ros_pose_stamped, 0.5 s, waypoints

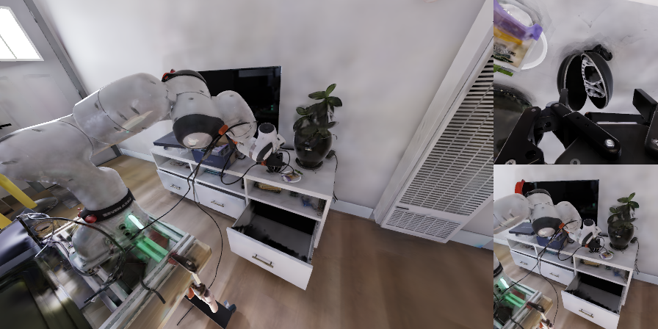R 710 -281 591, 53 14 -84, -20 98 3, 82. Camera -98 -589 1121, 72 44 -54, 48 -87 -7
pose: {position: {x: 0.7098, y: -0.2814, z: 0.5909}, orientation: {x: -0.091, y: 0.955, z: 0.045, w: 0.280}}
gripper: {position: 0.0820}

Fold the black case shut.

pose: {position: {x: 0.6928, y: -0.2796, z: 0.5608}, orientation: {x: -0.229, y: 0.892, z: 0.096, w: 0.379}}
gripper: {position: 0.0845}
